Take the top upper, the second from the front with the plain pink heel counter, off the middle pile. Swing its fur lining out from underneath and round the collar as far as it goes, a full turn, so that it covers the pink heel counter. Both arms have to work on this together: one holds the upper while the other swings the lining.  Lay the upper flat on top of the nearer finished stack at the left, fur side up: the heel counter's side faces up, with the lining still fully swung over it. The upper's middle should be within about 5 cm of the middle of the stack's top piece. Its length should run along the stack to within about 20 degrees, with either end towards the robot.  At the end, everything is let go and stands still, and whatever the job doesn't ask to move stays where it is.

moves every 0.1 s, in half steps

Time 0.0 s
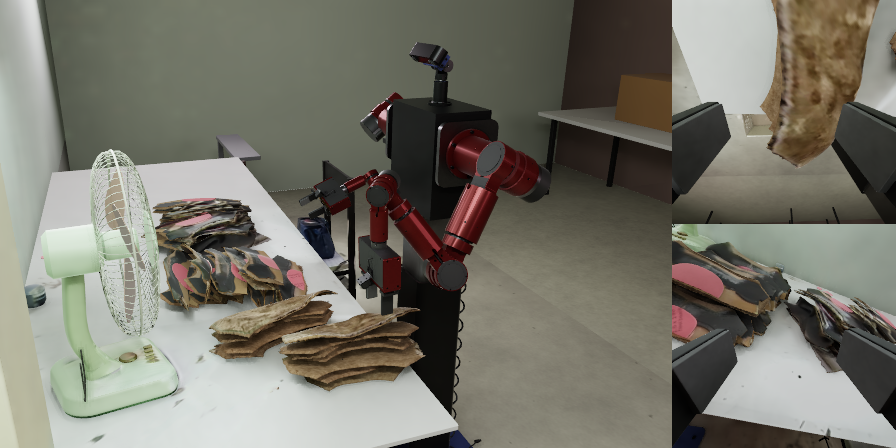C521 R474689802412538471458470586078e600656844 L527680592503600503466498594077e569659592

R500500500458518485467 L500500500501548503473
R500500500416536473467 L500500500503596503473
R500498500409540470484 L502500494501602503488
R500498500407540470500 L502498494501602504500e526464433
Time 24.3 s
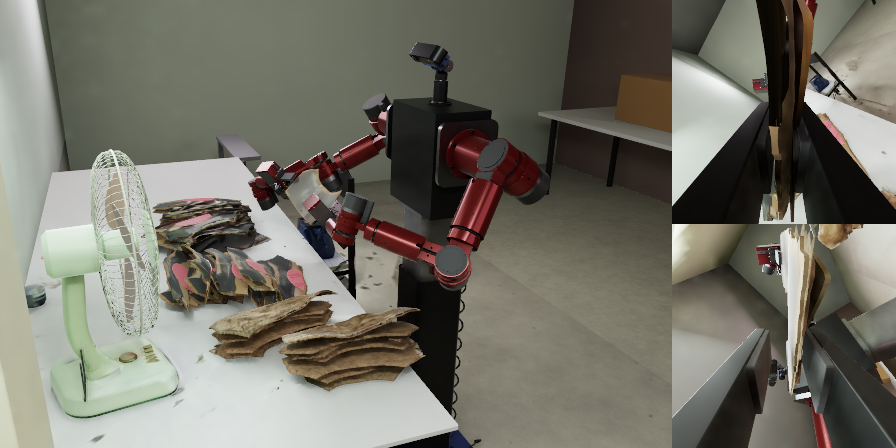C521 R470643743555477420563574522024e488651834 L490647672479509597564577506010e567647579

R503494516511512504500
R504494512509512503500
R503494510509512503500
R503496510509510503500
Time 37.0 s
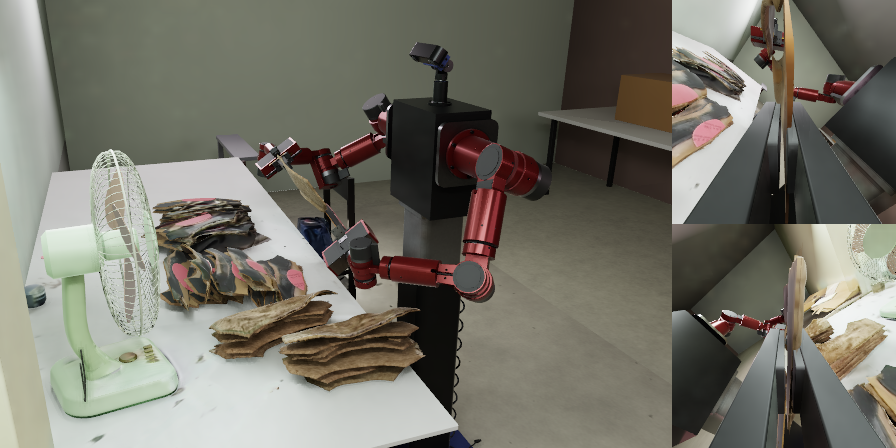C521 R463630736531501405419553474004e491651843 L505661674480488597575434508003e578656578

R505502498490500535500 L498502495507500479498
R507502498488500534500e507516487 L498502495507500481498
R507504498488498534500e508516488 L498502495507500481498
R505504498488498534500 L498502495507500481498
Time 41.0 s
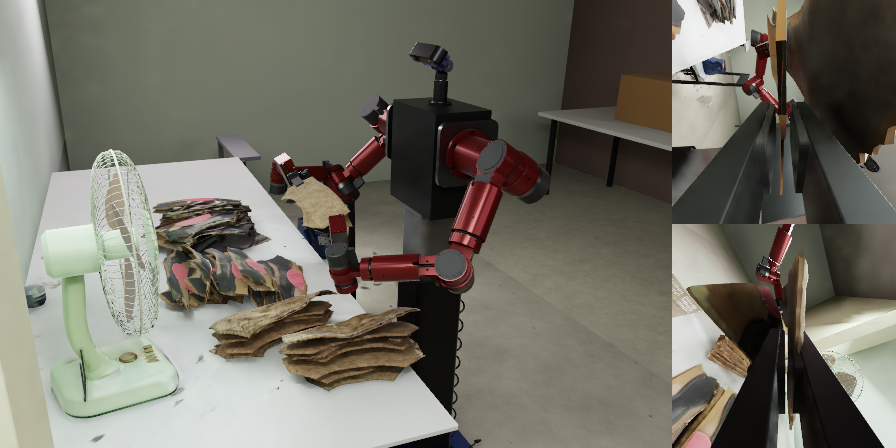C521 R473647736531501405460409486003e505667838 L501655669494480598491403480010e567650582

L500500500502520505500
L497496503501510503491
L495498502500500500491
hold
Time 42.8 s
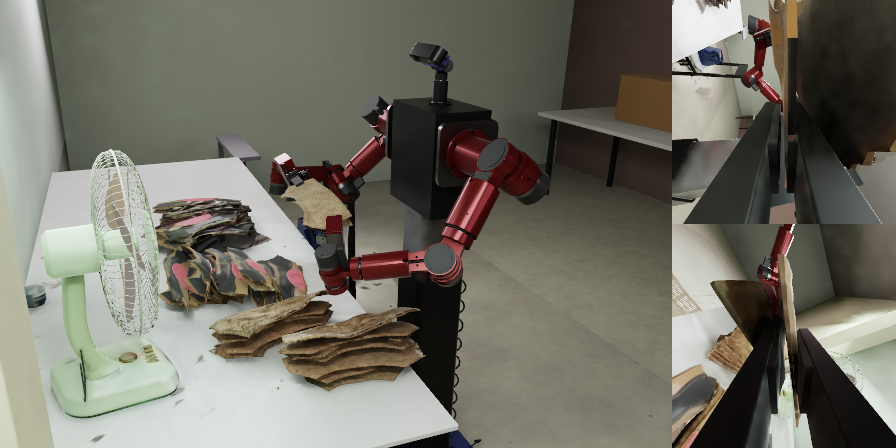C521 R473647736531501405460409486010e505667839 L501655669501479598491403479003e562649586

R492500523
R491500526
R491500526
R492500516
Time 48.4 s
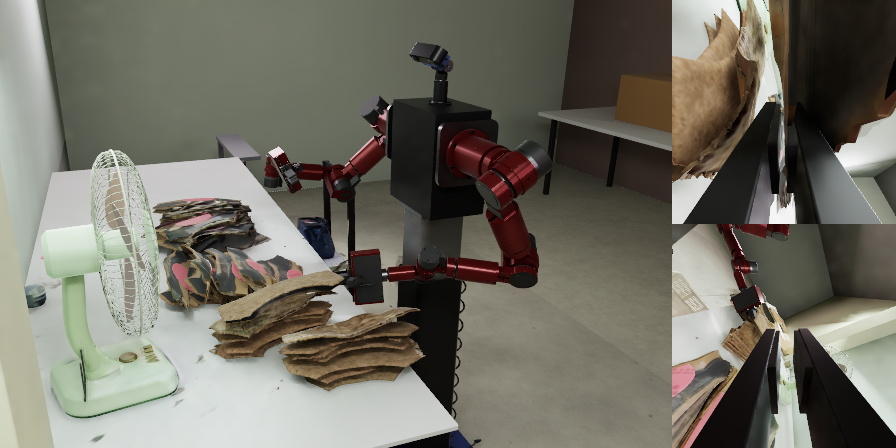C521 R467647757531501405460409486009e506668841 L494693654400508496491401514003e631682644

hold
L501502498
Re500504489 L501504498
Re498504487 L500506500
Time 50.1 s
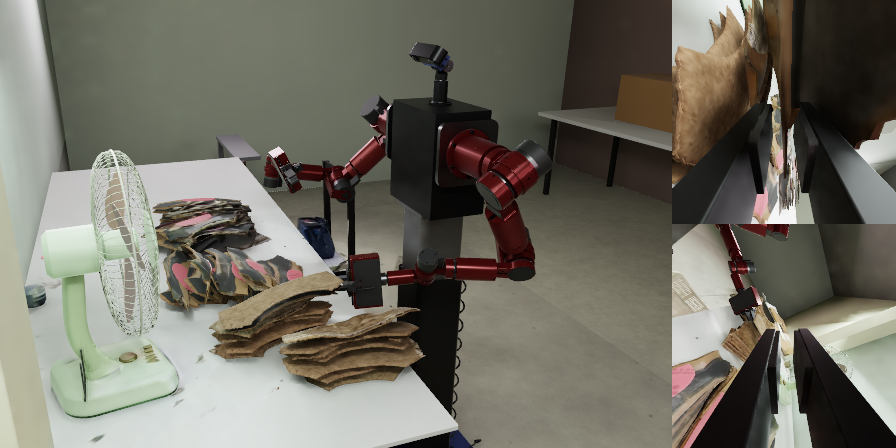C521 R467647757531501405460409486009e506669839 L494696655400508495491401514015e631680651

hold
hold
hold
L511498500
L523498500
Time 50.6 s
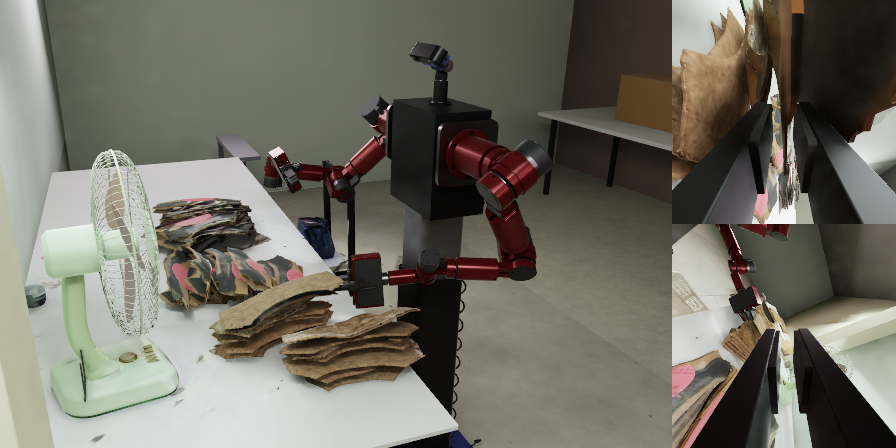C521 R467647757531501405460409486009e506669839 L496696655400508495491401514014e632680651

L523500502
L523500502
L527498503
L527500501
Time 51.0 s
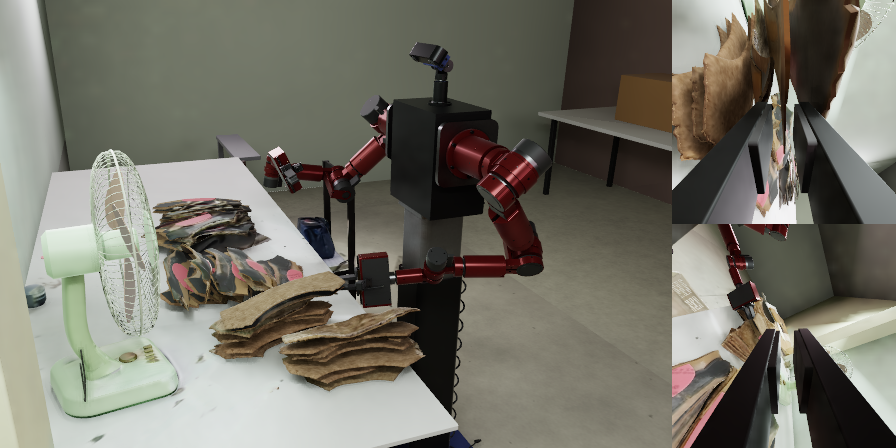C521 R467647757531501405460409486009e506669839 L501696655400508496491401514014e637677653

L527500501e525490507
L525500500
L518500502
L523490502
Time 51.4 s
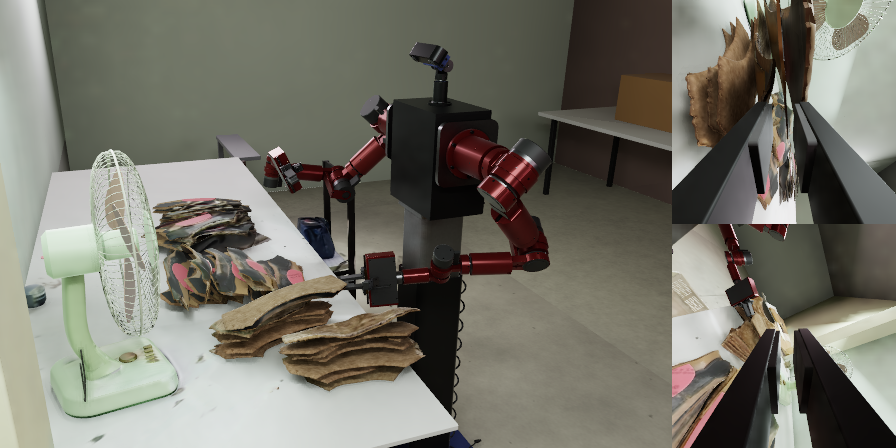C521 R467647757531501405460409486009e506669839 L506695655400508495491401514014e642676653

L534478501
L527466503
L514458503
L508472503e508490513
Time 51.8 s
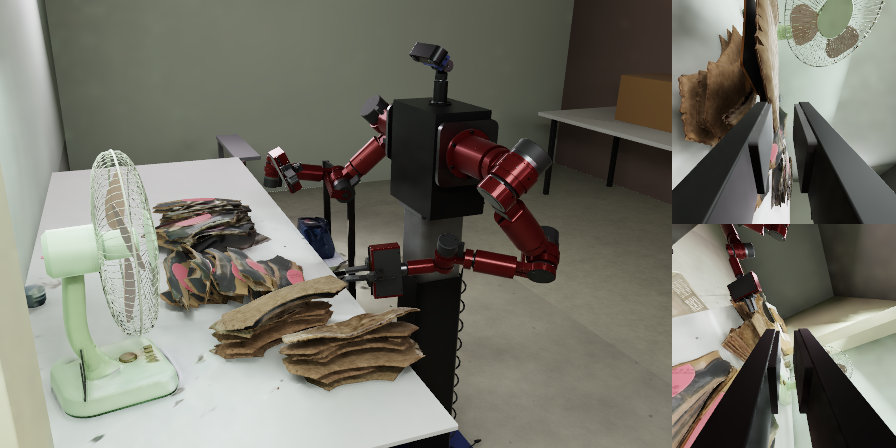C521 R467647757531501405460409486009e506669839 L509689655401507492492401511014e642679639

L516490502495508496500e530456591
L505494504498508495500e544438670
L497492503493510502500e599422770
Le646420835
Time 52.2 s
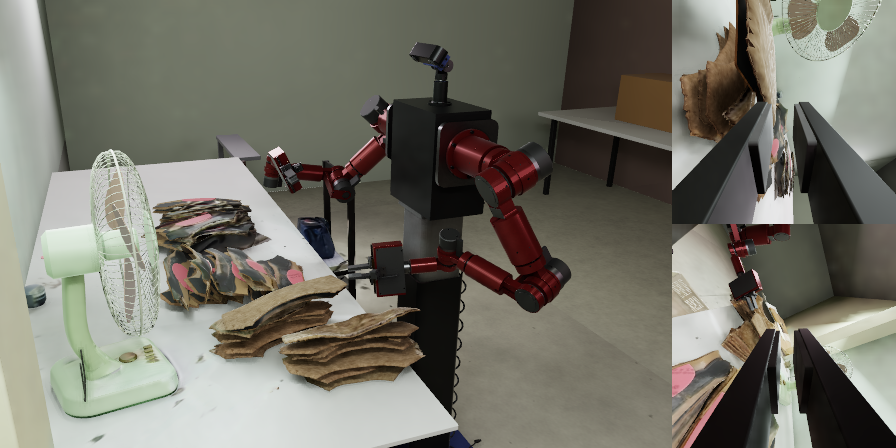C521 R467647757531501405460409486009e506669839 L510688656400508496491401513014e628683611

Le654420848
Le650422847
Le650422847
Le652422848
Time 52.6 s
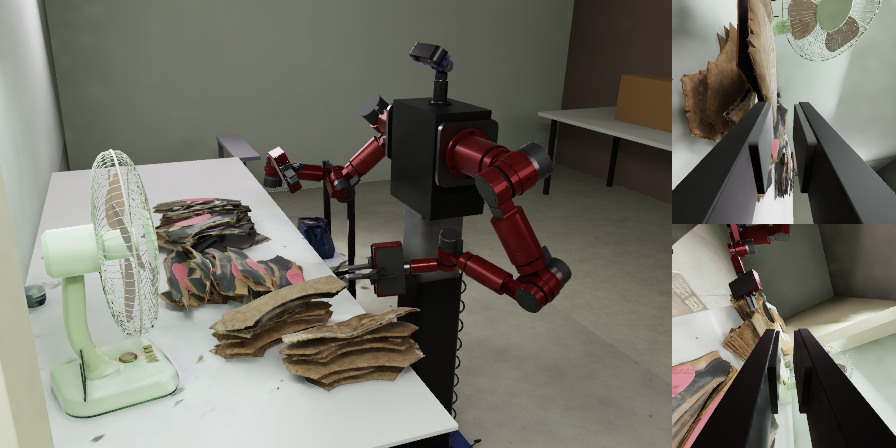C521 R467647757531501405460409486009e506669839 L510688656400508496491401513014e628683611

Le652422848
Le650422847
Le650422847
Le650422847
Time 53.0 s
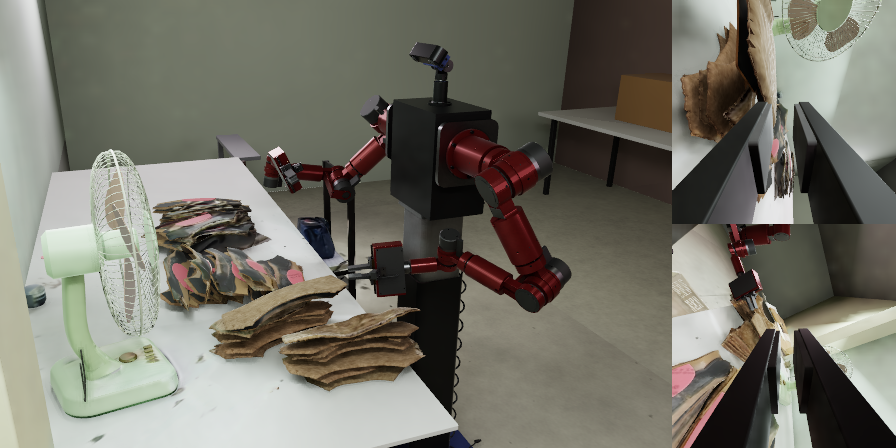C521 R467647757531501405460409486009e506669839 L510688656400508496491401513014e628683611

Le650422847
Le650422847
Le650422847
Le650422847
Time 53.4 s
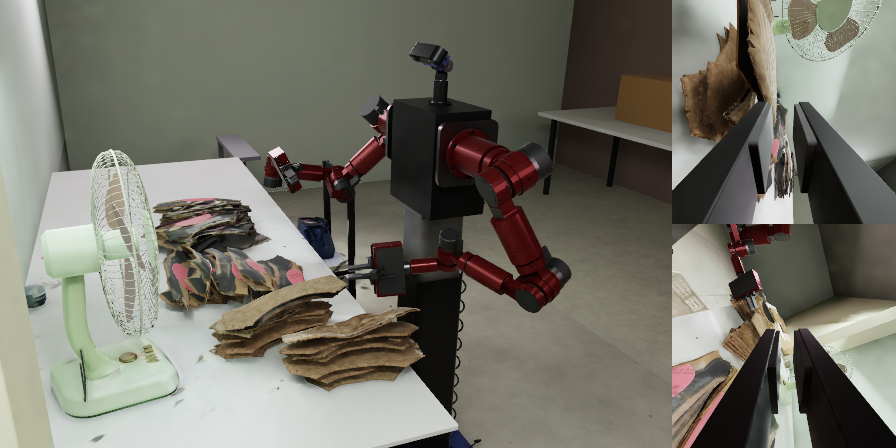C521 R467647757531501405460409486009e506669839 L510688656400508496491401513014e628683611

Le650422847
done
